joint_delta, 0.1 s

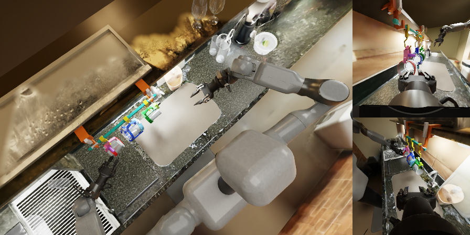R joints 123 19 -154 117 72 -22 -53, 389 -187 267, 20 67 -71, 96 -28 1, 49. L joints -33 1 95 -90 -77 -27 56, 425 316 169, 46 -87 -17, -89 -46 0, 23. Camera 132 133 1272, 23 -18 -96, -62 -79 0

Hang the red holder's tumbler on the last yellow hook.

R500500500500500500500501 L497511497506497500520501
